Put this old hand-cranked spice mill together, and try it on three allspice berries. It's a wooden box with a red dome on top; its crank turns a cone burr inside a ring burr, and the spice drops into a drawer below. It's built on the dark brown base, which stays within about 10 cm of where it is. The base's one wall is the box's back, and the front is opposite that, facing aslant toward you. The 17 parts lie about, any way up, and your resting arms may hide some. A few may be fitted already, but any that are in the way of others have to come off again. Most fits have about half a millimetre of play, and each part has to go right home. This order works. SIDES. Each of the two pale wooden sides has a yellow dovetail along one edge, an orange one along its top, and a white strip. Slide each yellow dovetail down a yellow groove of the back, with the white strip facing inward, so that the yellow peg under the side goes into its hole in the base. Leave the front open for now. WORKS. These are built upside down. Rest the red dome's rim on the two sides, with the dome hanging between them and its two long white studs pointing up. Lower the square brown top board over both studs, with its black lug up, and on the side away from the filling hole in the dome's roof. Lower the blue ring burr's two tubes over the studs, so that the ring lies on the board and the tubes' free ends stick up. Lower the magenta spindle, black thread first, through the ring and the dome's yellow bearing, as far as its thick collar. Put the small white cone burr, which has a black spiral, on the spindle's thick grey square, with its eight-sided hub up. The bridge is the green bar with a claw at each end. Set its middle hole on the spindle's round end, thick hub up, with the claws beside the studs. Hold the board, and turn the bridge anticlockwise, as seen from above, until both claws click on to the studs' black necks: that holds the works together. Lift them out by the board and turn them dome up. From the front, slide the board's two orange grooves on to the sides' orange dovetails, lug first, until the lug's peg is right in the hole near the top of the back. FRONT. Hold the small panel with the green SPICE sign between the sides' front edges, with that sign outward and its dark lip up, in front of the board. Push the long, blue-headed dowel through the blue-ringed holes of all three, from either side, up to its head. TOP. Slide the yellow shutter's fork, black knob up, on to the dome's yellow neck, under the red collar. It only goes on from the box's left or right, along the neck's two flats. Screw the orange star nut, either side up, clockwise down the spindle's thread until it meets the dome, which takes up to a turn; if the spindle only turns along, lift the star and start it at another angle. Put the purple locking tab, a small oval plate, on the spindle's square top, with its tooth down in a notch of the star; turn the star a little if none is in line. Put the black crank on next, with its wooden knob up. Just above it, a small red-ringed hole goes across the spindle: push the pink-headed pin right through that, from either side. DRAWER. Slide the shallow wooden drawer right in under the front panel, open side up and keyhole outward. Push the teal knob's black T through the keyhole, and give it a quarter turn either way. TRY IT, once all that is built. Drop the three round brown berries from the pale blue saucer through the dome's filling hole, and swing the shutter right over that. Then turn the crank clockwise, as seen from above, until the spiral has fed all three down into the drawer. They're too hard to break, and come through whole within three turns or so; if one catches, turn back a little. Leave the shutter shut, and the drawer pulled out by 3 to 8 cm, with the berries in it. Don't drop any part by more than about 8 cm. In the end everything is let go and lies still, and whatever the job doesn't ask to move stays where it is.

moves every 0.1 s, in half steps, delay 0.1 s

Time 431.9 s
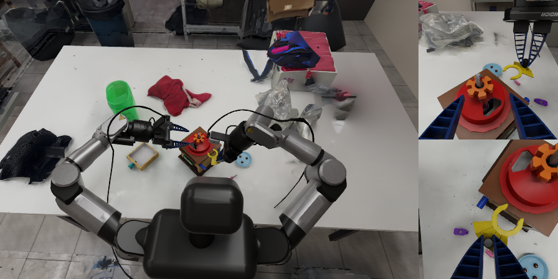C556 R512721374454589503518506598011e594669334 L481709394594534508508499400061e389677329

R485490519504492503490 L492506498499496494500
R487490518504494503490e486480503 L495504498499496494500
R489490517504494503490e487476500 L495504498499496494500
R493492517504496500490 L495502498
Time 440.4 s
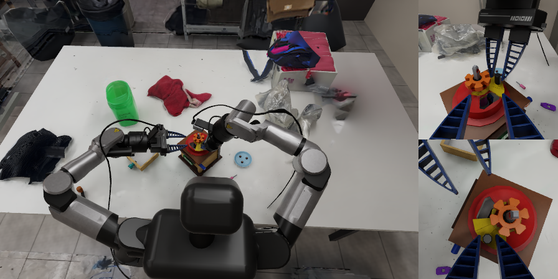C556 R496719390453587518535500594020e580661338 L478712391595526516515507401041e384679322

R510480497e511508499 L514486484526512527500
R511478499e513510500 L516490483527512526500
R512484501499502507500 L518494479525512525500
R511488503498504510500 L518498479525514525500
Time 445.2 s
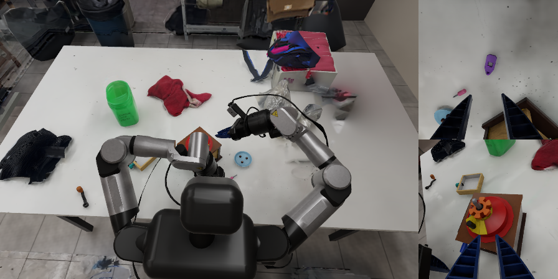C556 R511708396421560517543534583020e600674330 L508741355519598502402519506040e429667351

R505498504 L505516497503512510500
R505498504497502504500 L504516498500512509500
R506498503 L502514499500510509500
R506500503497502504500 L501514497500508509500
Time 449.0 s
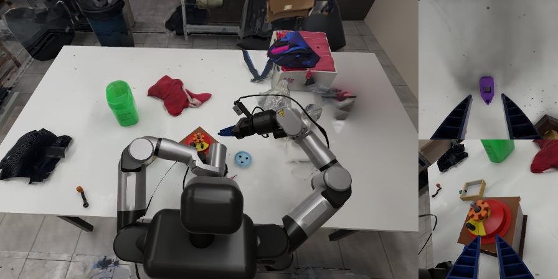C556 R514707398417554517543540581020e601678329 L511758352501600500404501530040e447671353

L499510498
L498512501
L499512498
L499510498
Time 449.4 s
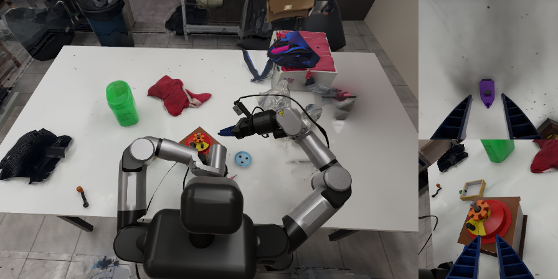C556 R514707398417554517543540581020e601678329 L511760352501600500404501530040e447672354

L499510498
L498508501
L497504499
hold
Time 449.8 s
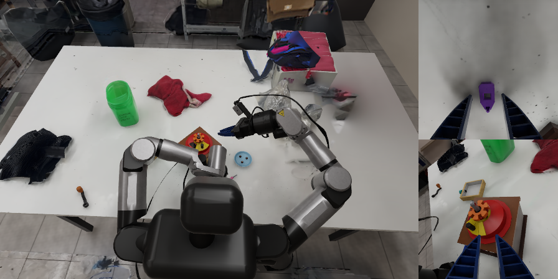C556 R514707398417554517543540581020e601678329 L511761352501600500404501530040e447672354

L500502500500502500460
L500502500500500500460
L500500500500500500474
L500500500500500500481
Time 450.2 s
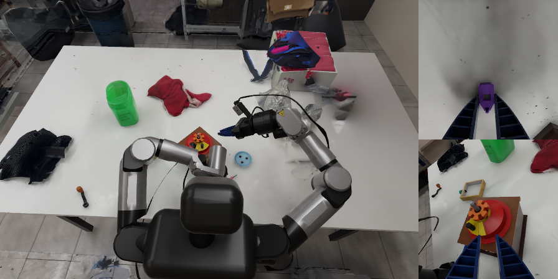C556 R514707398417554517543540581020e601678329 L510761352501600500405501530020e447672354

L500500500500500500481
L500500500500500500481
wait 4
R504500500494506506514 L500488500
R506500499490512507514 L497476499502498499490
R508504498489512508508 L497468499
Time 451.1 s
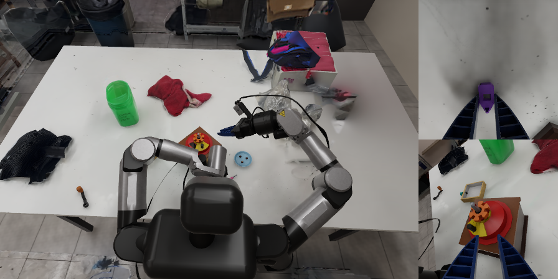C556 R514706398417552518544543579029e602678329 L510760352501600500405501530020e447672354

R505504497490512510500 L496468497501498497490
R506504499492508506500 L499478498
R505502497491508505500 L496478497503496496490
R505500497490510507500 L493474495504492495490
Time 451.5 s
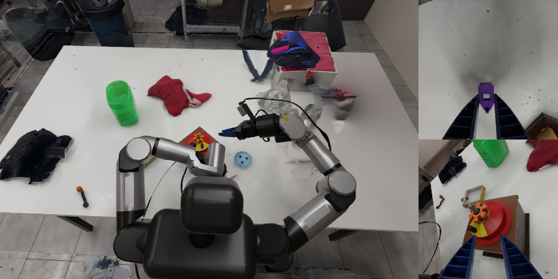C556 R515707398415549521547551572033e605679326 L510755352502600501404502528020e444669353

R508504498490512510500 L493470495505492493490
R508504498488512511500 L493470495505494493490
R508504498487512509500 L492470498508490489490
R508502498486514512500 L490468498510488488490e460494494
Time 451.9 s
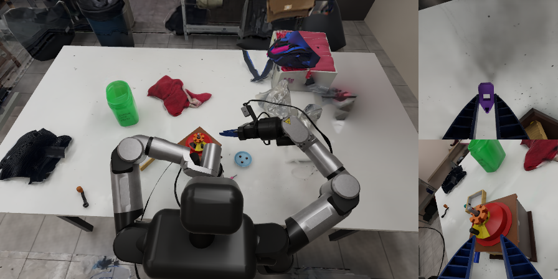C556 R517707398414544524549560564033e607680323 L508750351507600505403506522020e440666351

R508502498486514512500 L489468501510488488490e460500496
R507506496489510508500 L495478498504490491490
R505504497490510510500 L495480503504490491490
R507502496486512512500 L495474507507488487490
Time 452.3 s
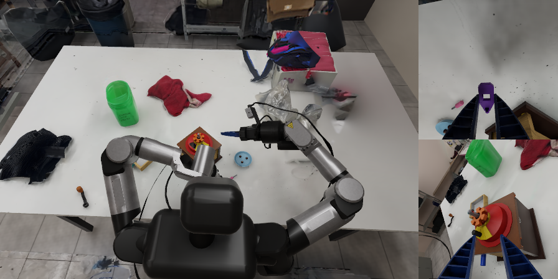C556 R518707397413539529549569554033e610680319 L506745351513599511402512514020e433665350

R510504497486512512500 L494470510509486486490
R506502499491508509500 L497478506506490490490
R505504497489508508500 L500478509506492490490e478508498
R505502497488510511500 L500474513505490488490e475510500
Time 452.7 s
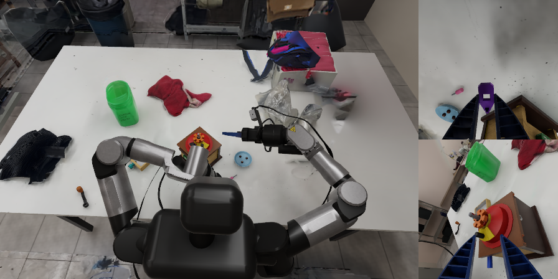C556 R519707397412535532546577544033e612681316 L506740352520597517402519507020e427663348

R508502498488510511500 L499474514505488488490
R508504498488508511500 L499476514505488488490
R506502499488508511500 L501478515505490488490
R506504499488508511500 L503476519505490488490
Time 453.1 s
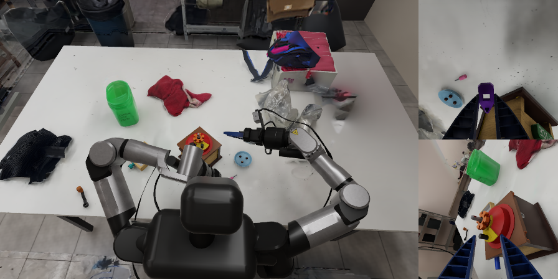C556 R520707397411530535542584534033e613681314 L505736355526594522404527500020e422664347

R507502496488508511500 L503474519505490488490
R507504496490508510500 L503474519505488488490e483508498
R504504498493506508500 L504482512502492492490e489510501
R504504498493506508500 L504486512501494493490
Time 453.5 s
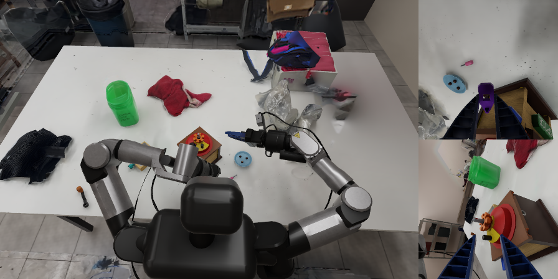C556 R522707396411526538537589526033e614682311 L506731359532591527406535494020e419664346

R506502499490506510500 L503480519503492489490
R508502498490506510500 L505476522504490486490
R506502499490508510500 L504478520502490487490
R504502498491506509500 L504482516502492490490
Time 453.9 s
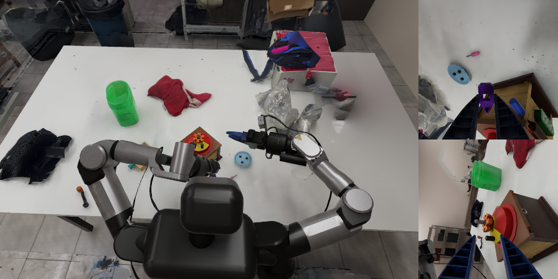C556 R523707396411522540531593518033e615683310 L507728363536588530410541489020e416664345

R505502497491504509500e505514493 L505480518502492492490
R506502499490506510500 L507478521503490489490
R505504497490506512500 L506476524502490487490e488510499
R503504496490506512500 L505476522502492487490e487512500
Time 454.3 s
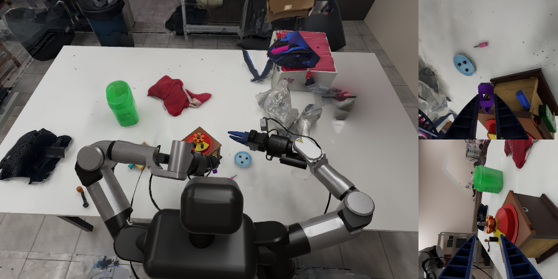C556 R524707396412519543526596511033e616684308 L508725366540585534413547485020e415664344

R505504497490506510500 L504480520502492490490
R505502497490504510500 L507482521502492490490
R506502499490504510500 L508480523502490487490
R506502499490504510500 L506478524502490487490
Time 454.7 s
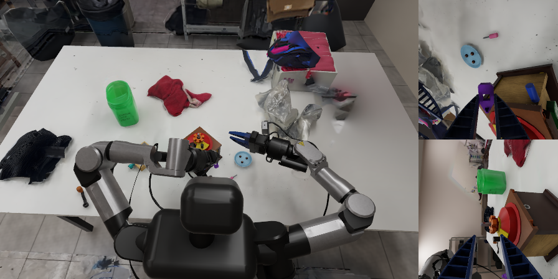C556 R525708396412515545517598502033e617685306 L509721371545581538418554480020e413666344

R505502497490506512500 L506478524502492487490
R504502498492506511500 L508482523502492487490
R505504497491504509500 L508484523501492488490
R506502499490504512500 L508482523501492488490
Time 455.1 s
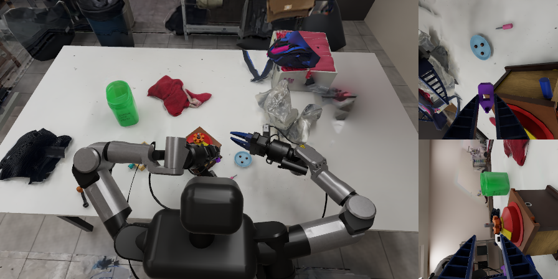C556 R526708395413511547509599495033e618686304 L511717375549577542424561477020e411667344

R506502499490504512500 L509480525502492487490
R505504497490504512500 L509482525502492487490
R503502496490504512500 L508484523501492488490e496516505
R503504496490502512500 L508484523501492488490e497518506
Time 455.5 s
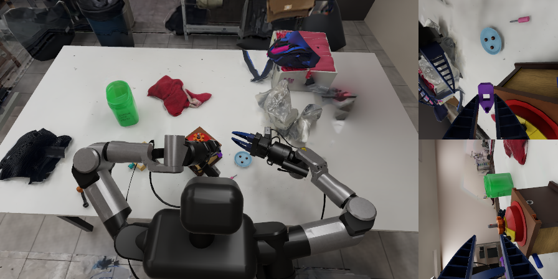C556 R527708395413506550501599488033e618688303 L513714380553572545431567473020e411668344

R504502498490502512500 L510486524500494487490
R504502498490504512500 L513488525501494486490
R505502497490504512500 L511488526501492486490
R505502497490502512500 L509488522501494488490
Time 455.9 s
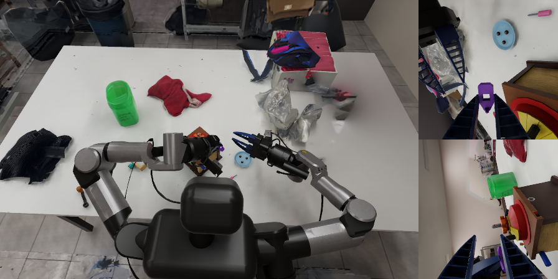C556 R528708395414502552492598482033e619689302 L515711385557566549439574471020e410671345

R504502498492502511500 L512490523501494488490
R504500498493502513500 L515492524501494488490
R503502496492502511500 L514494522499494489490
R503502496492502511500 L510496519499494489490
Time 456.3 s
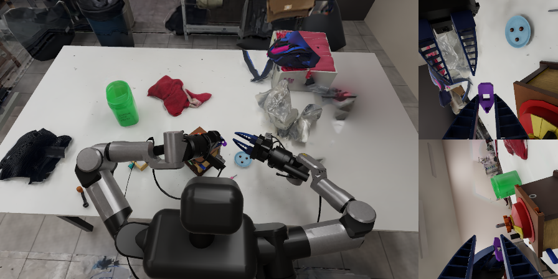C556 R529708395415498553483596476033e619691301 L517709390560561552447579469020e410673346

R504500498494502510500 L509496518500496491490
R502502499493502508500 L508496516501498493490
R501500497497500506500 L507496512499498494490
R501500497497500506500 L506500511499496494490
